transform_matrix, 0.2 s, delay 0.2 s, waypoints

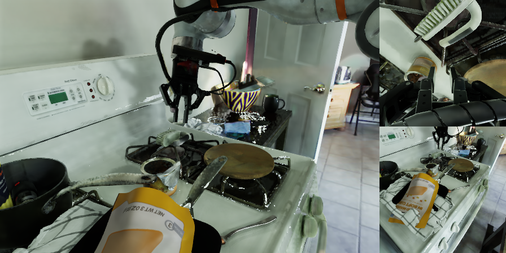R 718 -41 132, -13 39 -91, -67 -71 -21, 26. Camera 350 533 373, 47 -80 -36, -86 -51 0
matrix: 0.733 -0.668 -0.128 0.718 -0.580 -0.713 0.394 -0.041 -0.355 -0.215 -0.910 0.132; gripper: 0.026

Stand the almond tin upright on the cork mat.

matrix: 0.981 -0.168 -0.098 0.702 -0.151 -0.975 0.162 0.007 -0.123 -0.144 -0.982 0.142
